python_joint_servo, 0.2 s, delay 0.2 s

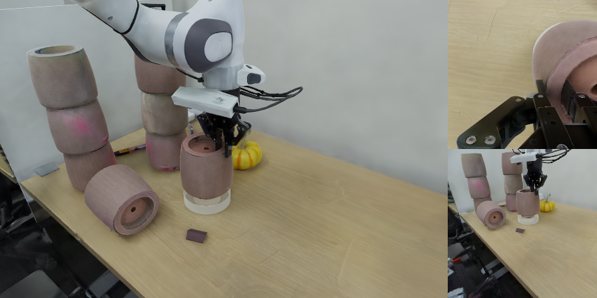R joints 1 5 -2 -121 1 128 -7, 563 -11 180, 1 0 -100, -9 100 0, 22. Camera 76 -368 556, 69 50 -52, 59 -81 0
arm.servo_j([0.022, 0.095, -0.040, -2.107, 0.017, 2.231, -0.131])
arm.gripper.move(0.022)

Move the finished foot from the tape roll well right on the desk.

arm.servo_j([-0.017, 0.038, -0.107, -2.181, 0.024, 2.241, -0.238])
arm.gripper.move(0.000)
